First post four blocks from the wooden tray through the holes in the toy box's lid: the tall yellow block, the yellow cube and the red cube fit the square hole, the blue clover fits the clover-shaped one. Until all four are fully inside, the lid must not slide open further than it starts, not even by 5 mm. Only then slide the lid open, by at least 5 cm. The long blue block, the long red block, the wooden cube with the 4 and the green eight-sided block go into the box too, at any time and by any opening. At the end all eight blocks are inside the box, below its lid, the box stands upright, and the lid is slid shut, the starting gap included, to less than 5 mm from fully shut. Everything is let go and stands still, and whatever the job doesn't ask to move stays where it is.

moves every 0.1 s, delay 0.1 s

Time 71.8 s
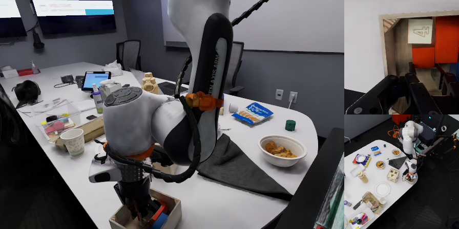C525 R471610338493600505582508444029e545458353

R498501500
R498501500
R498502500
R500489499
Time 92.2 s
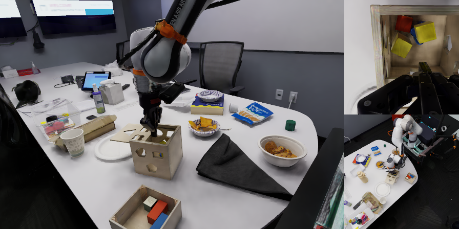C525 R477586403498600499465498406000e563446371

R488502504
R488501504
R489501503
R492501502
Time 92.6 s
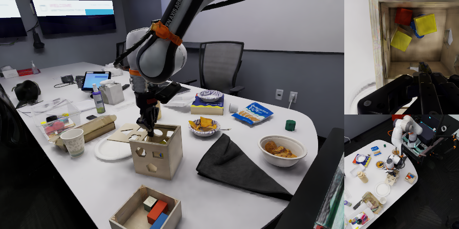C525 R474587404498600499465498406000e561448371

R495501501
R497501500
R498501500
hold
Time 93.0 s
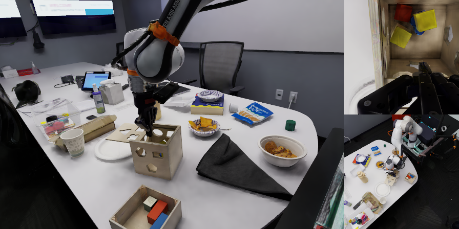C525 R473587404499600498465498406000e561449371

hold
hold
hold
hold
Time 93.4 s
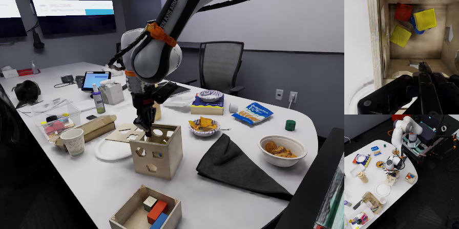C525 R472587404500600499465499406000e559450371

hold
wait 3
R502487499499500499540
R503475498499500499540
R503463494499500499540
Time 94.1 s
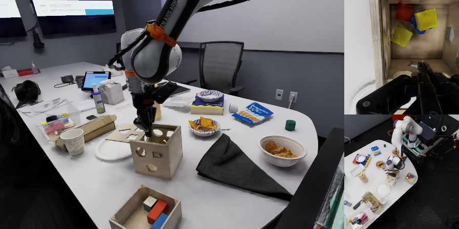C525 R472586405501600499465500406008e560449370

R504455488499501500540
R506458475499502500540
R510465463499502500536
R514478451499503501527
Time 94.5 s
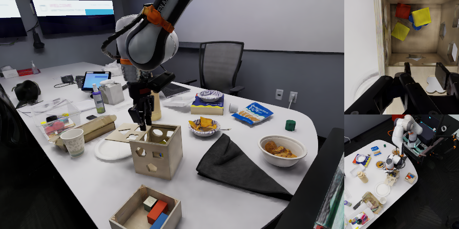C525 R471577403502600500465501406045e562445368

R517489444499503501517
R517494449499503501508
R516498450499503502500
R516500452499503503500
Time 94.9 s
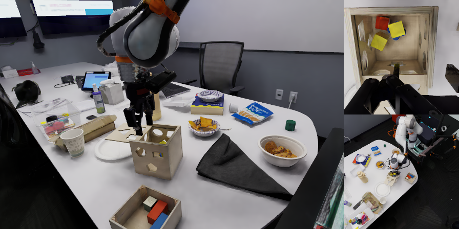C525 R473574389503600500463501407067e564440362

R516502450499504503500
R514500462499503503500
R514500461499503502500
R514500459500503502500
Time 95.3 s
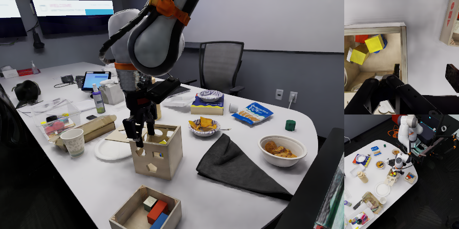C525 R475576377502600499461500408067e565438358

R515501454500504502500
R513499462500503503500
R514499461500502503500
R515500461500502502500
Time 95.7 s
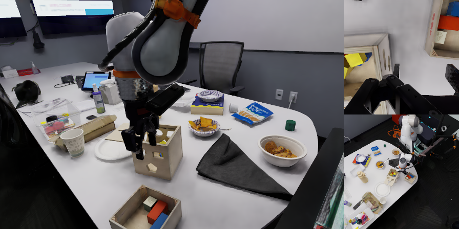C525 R477579365502600499458500409067e564437354

R516501457500503502500
R514499465500502502500
R513502464500502503500
R513504463501502503500
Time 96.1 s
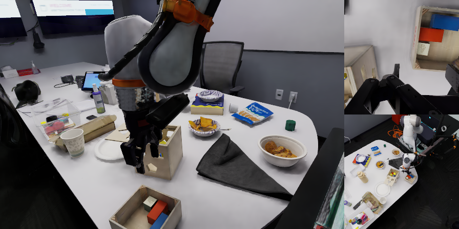C525 R479581354502600498456499410067e564436350

R513506463501502503500
R513511461501502502500
R512516462501502502500
R510515472501502502500
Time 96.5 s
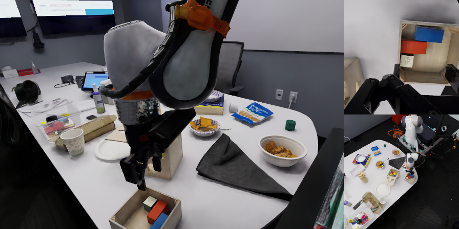C525 R481584342502600498454499411067e563436347

R508520480
R506523487
R505523490500501502500
R504520492
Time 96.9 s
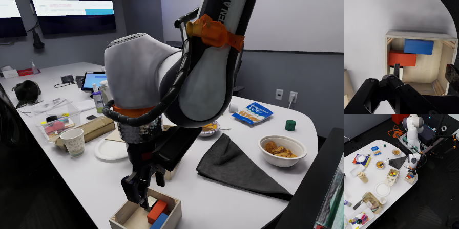C525 R483588335502600499453500412067e561438344

R503518494
R502515497
R501512498
R500511499
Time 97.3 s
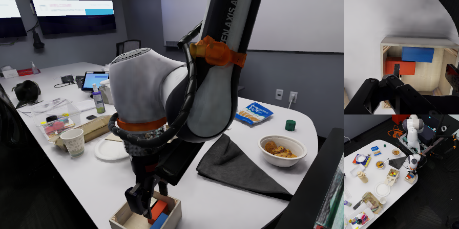C525 R485594333502600498452499412067e557441344

R500510499
R499511499
R499511498
R498508498
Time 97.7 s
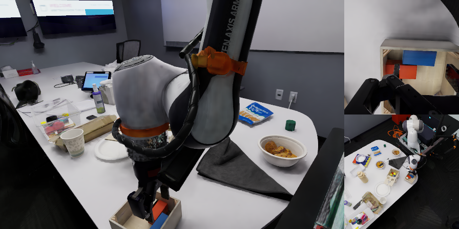C525 R485597333502600499452499412067e556442343

R498505498
R497502499
R497501500
R498500500
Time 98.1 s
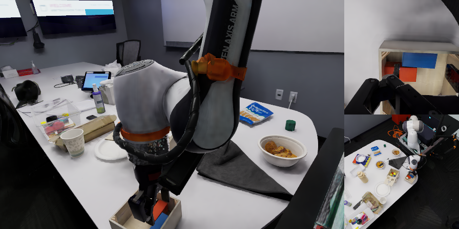C525 R485599333502600498452499412067e555444343

hold
hold
hold
hold
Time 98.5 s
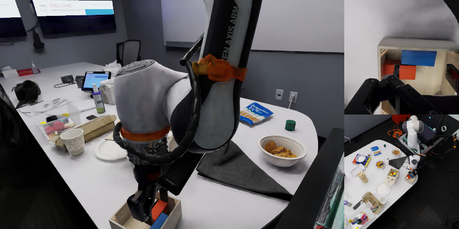C525 R484599333500600499452499412067e554444343

R502500500
R502500500
R502500500
R502499500
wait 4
R501508499500503500500
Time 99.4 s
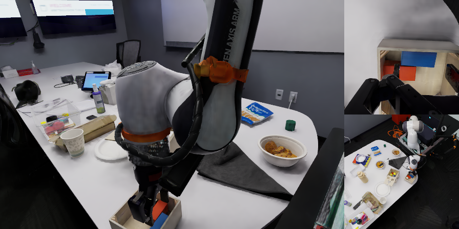C525 R485599333500600499452499412067e554444343

R501516498500505500500
R501518497500504500500
R500521497
R499521498
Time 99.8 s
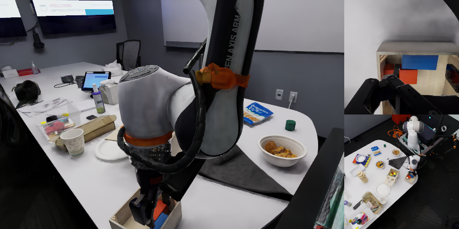C525 R486602333500600499449499414067e553445343

R497517500
R495516501
R494514501
R493513500
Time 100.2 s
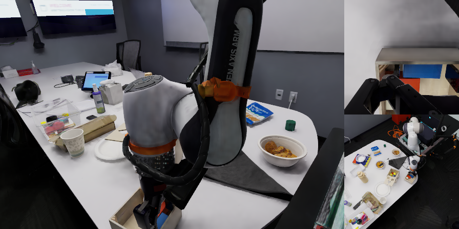C525 R487606332500600499448499414067e551448342

R493513500
R494514500
R494514500
R494512500
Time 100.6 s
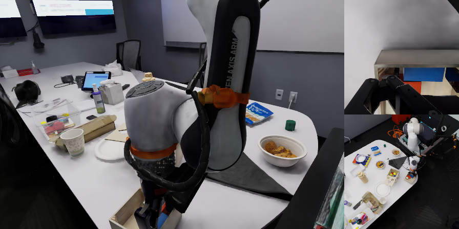C525 R487608332500600499448499414067e549449342

R494509500
R493507500
R494506500
R494506500
R494506500
R495506500
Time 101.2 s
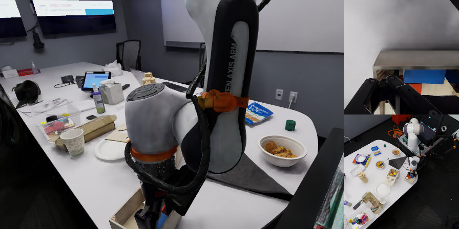C525 R487609332499600498449498414067e549450342

R497506500
R498504500
hold
R499498501
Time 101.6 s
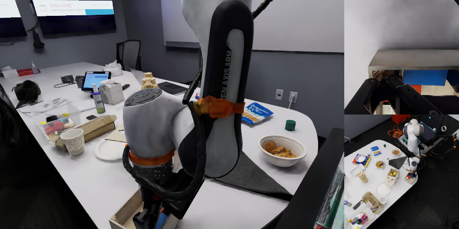C525 R486611332500600498448498414067e547452342

R500496501
R502496500
R502497500
R502497500
R502497500
R502497500
R502497500
R503497500500500499460
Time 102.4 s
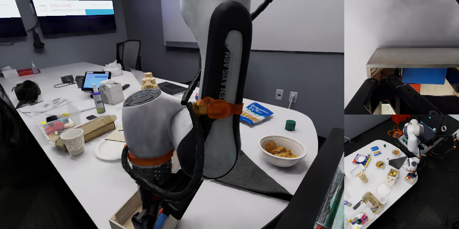C525 R485612332499600498448498414067e547452342

R503497500500500499460
R502497500500500499460
R502498500500500499460
R502499499500500500460
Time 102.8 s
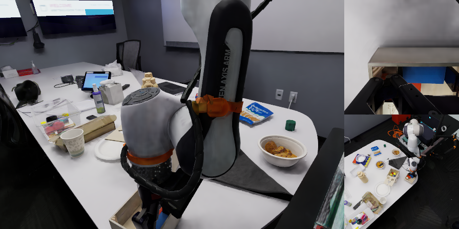C525 R485611333500600499448499414059e547452342

R502500499500500500460
R502500499
hold
hold
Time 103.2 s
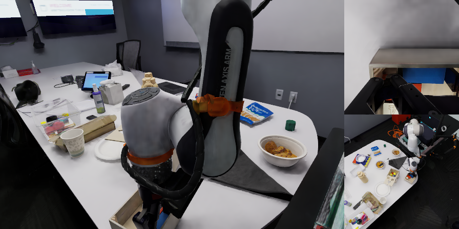C525 R486611333501600499449499414059e547452342

hold
R500488500
R501476500500501499490
R502460500
R502449499
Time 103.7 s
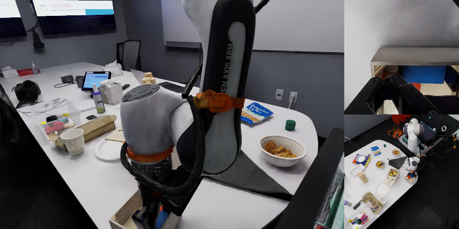C525 R486609333500600499449500414059e548451342

R503443502499500500490
R504443504
R505449511498498499490
R505455516498497499490
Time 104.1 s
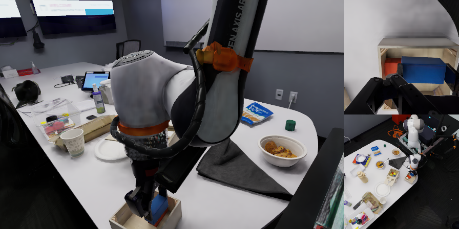C525 R484595333500600501448501414059e557441342

R503461525498496499490
R501466530497496499490
R500472536497496499490
R498476540497495499490
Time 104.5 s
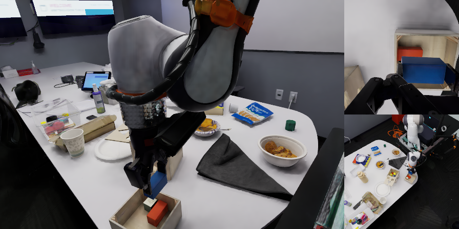C525 R485581340501600501450501413059e566433344

R498483532497496500490
R495487533497495500490
R492489534497495500490
R491491535497495500490
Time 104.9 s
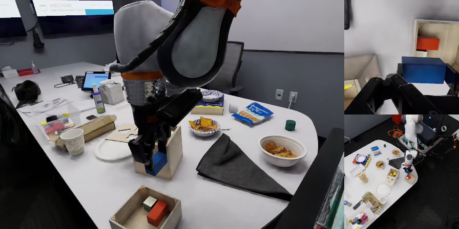C525 R485575352501600501453502412059e571431347

R488491540497495500490
R487492543497495500490
R487493546497495500490
R488496533497496501490
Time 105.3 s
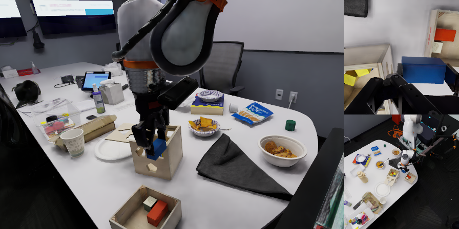C525 R485572365501600502456502410059e572431350

R487498534496496501490
R487499535496496500490
R486499542496495500490
R485501533496496500490
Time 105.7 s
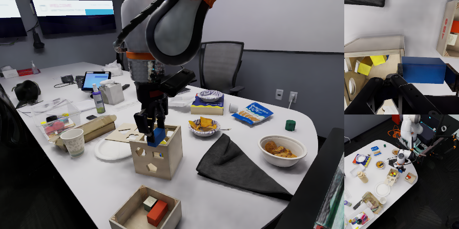C525 R484569375501600502459502409059e573431353

R485504536496496500490
R484505538496496500490
R483505541496496501490
R484506533496496501490
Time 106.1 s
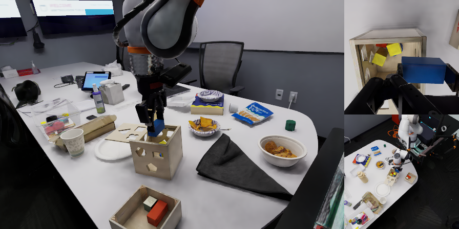C525 R483568386502600502461502408059e573432356

R484510530497497501490
R484513525497497501490
R484514523497497501490
R485514522497497501490
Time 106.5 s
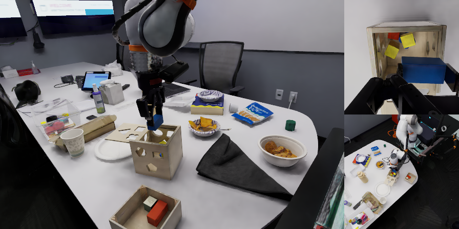C525 R482568395501600502462502407059e571434359

R487513517497497501490
R488514513497497501490
R489515509497497501490
R489517508497498501490
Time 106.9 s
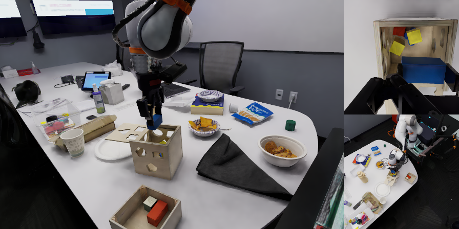C525 R481570398501600501463502407059e570436361

R489517508497498501490
R489518509497498501490
R489518509498498502490
R488516509498498502490
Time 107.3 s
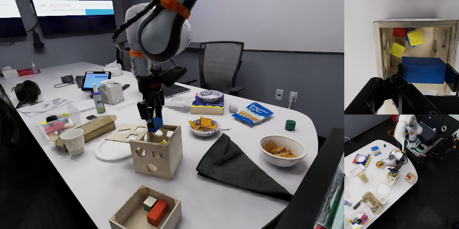C525 R481573399502600501464501407059e568437363

R488513508498498502490
R487510508498498502490
R488509508499498502490
R488508508499498502490
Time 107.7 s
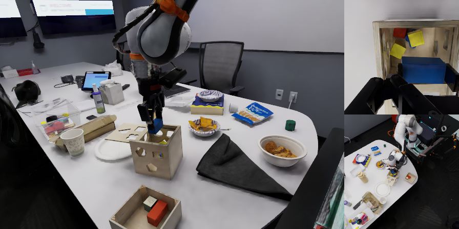C525 R481574399502600500464501407059e568438363

R489509507499498502490
R490508506498498502490
R492507504
R495504502
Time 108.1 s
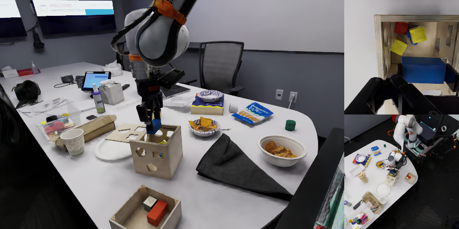C525 R479575400502600500465501406059e566440364

R497501500
R499498498
R500497497
R501497497
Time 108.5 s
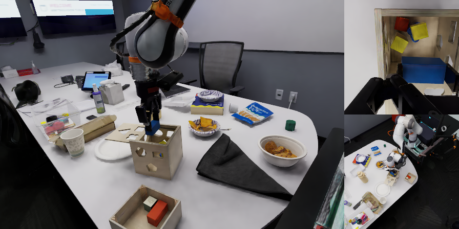C525 R478577402501600499466499406059e565441366

R502498497
R502498498
R503498499
R503498499
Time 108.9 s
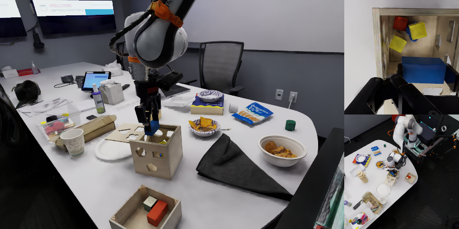C525 R477577401500600498466499406059e565441366

R503498499
R503498499
R494499498
R486501497
R485512498501500501490
R486523500
R489528501
R491532502
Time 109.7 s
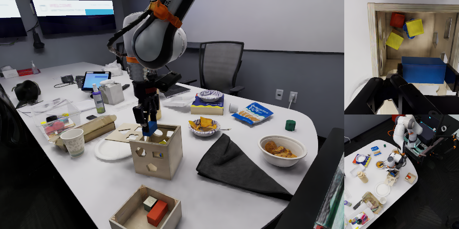C525 R475578400499600498466498406059e564442366

R491530504
R491526505
R492523506
R492518506503501499490
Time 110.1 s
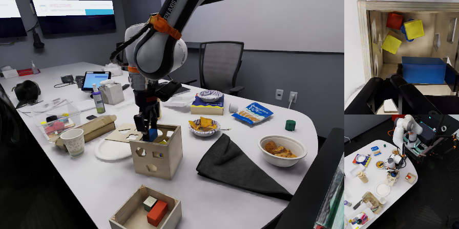C525 R475584399499600497466497406059e562445368

R493517506503501499490
R493516506503501499490
R494517505503501499490
R495518505503501499490
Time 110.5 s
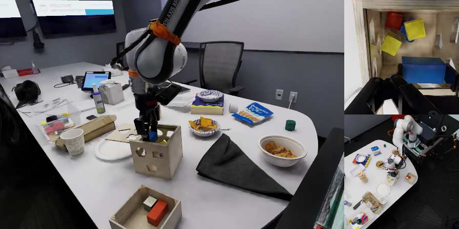C525 R475587399499600497466496406059e561447368

R495516506503501499490
R494513506503501499490
R494510506503501499490
R494508506503501499490
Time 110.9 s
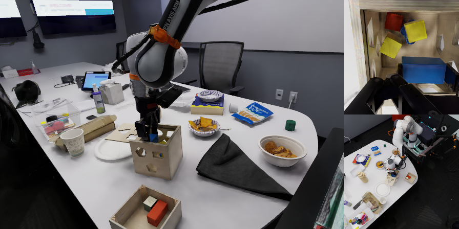C525 R475589399499600496466496406059e560448369

R494508506503501499490
R494508506503501498490
R495508505503500498490
R497506503
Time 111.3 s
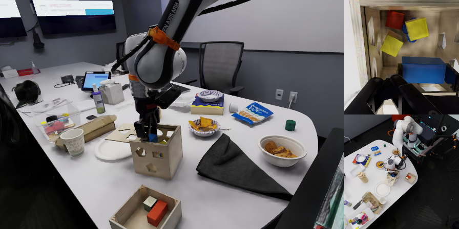C525 R474590400499600498465498406059e559449369

R499504502
hold
R502498501
R502497500
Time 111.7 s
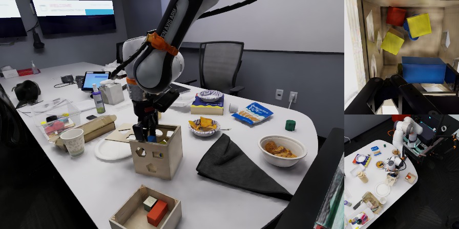C525 R473592400500600499466499406059e557451369

R502497499
R503498499
R503498498
R502498498
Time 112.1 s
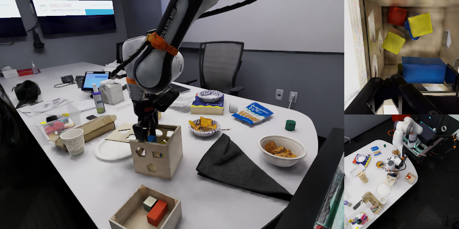C525 R473592401500600500465500406059e557451369

R502498499
R501497499
R501497499
R501497499500500501514
R501498499500500501507
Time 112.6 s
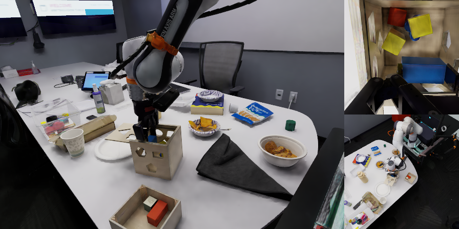C525 R473592401500600499465500406059e557451369

R501499499500500500507
R502500498
R502500498
R502500498
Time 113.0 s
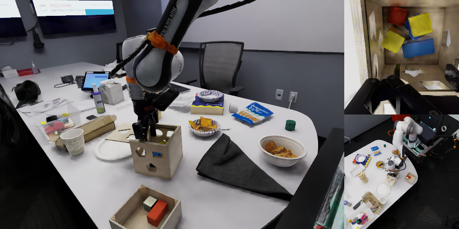C525 R473591401500600500465500406066e557451369

R502500498
R502500499
hold
hold
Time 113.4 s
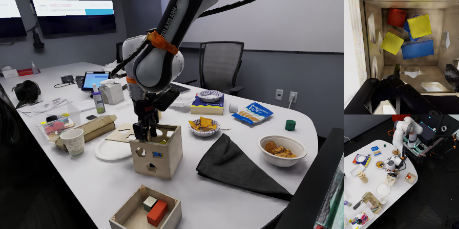C525 R474591400500600499466500406066e558450368

R501487500
R502475499499500500500
R502463496499496500500
R502456493499492500500
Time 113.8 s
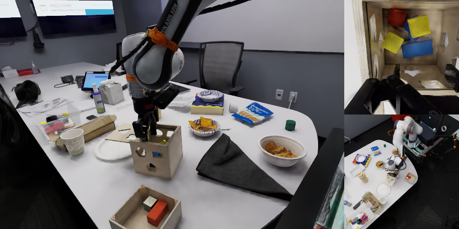C525 R474588400501600500466500406066e559448368

R504460483499486500500
R505467474498482500500
R506480463499478500500
R505490457499476500500
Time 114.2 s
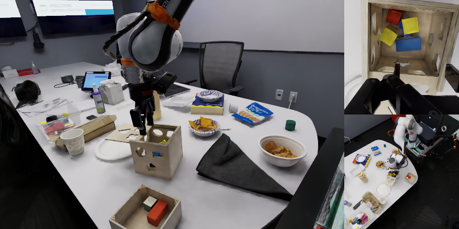C525 R473577397501600500475500403066e563442365

R504497468499481501500
R503502468500480501500
R502504467500478502500
R500507461500474502500
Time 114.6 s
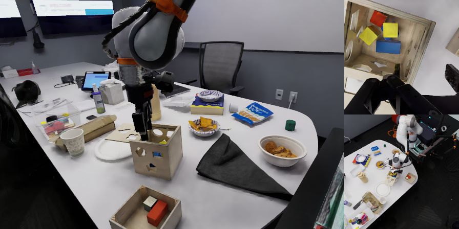C525 R475575383502600499496499400066e566439361

R499508456500473502500
R499507454500472503500
R498507455500472503500
R499507456500471503500
